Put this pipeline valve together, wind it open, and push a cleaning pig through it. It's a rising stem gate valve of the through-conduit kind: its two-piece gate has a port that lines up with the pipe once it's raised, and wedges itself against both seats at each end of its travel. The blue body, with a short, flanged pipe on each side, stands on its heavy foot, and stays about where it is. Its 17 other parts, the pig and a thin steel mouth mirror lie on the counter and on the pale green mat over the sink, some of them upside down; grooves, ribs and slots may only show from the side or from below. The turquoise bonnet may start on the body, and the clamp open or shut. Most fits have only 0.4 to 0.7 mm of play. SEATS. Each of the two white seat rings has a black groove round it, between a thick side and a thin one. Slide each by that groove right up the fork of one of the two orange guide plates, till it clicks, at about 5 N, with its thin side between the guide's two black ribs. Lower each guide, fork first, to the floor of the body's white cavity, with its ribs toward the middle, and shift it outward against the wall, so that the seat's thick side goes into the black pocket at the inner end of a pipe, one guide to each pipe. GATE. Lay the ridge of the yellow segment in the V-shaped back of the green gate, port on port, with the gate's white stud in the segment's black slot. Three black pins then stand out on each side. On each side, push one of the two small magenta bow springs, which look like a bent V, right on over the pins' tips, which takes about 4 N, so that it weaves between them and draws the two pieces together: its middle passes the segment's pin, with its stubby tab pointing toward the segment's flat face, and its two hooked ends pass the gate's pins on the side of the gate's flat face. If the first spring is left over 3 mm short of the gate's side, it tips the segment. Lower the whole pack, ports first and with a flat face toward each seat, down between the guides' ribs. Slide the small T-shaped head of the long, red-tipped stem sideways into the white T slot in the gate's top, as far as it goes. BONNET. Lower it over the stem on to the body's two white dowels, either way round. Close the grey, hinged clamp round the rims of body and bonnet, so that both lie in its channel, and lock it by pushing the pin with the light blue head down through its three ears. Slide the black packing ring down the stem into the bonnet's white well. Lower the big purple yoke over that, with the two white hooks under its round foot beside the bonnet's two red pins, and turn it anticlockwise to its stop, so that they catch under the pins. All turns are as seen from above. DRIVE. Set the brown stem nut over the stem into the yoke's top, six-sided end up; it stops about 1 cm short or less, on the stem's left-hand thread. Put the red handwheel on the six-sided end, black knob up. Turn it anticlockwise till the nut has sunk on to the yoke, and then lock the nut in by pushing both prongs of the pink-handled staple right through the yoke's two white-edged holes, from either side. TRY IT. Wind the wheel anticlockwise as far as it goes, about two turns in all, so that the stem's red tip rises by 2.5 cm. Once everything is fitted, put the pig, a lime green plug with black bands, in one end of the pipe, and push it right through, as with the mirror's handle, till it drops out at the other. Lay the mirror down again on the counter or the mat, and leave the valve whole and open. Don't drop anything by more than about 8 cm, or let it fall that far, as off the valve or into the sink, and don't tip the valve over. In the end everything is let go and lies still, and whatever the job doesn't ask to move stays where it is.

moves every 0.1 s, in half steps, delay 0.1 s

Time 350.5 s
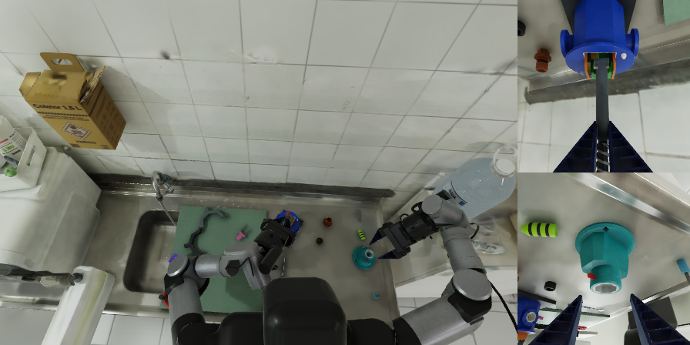C561 R604772314453586481540502408054e627696269 L522751341540564565415499553014e438742290

L506498506e511508498
L503500505
L503500505
L504500507
